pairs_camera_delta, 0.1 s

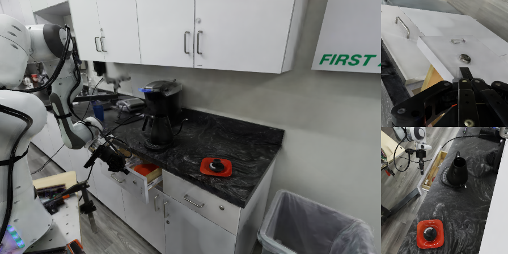R -331 234 962, 72 69 6, -66 66 35, 0. Camera 729, 2 -93 -37

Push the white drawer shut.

position x=+37 y=+2 z=+44 rotation rx=+16.8 ry=-4.0 rz=-10.0
